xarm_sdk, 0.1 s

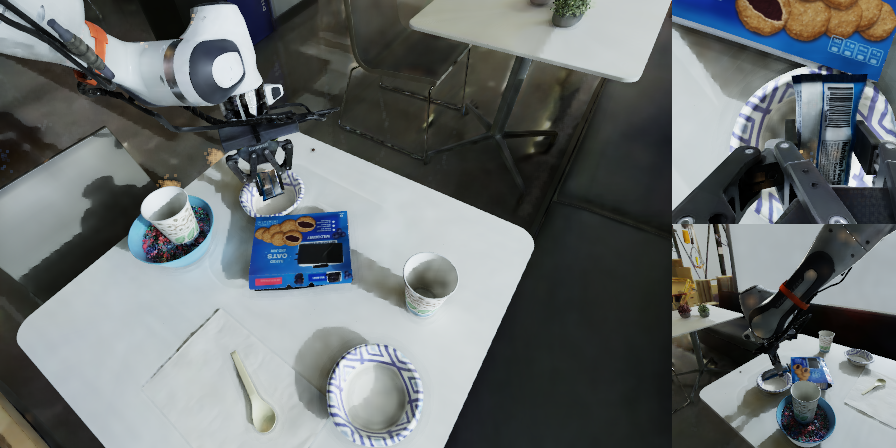R 658 81 73, -16 -21 -96, -79 61 0, 45. Camera 314 -356 638, 47 37 -80, 54 -84 -6
arm.set_servo_cartesian([658.5, 80.8, 72.9, -179.9, -15.3, -127.5])
arm.set_gripper_position(431)

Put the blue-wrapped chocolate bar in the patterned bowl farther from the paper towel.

arm.set_servo_cartesian([657.9, 85.2, 69.4, -180.1, -15.9, -128.9])
arm.set_gripper_position(42)
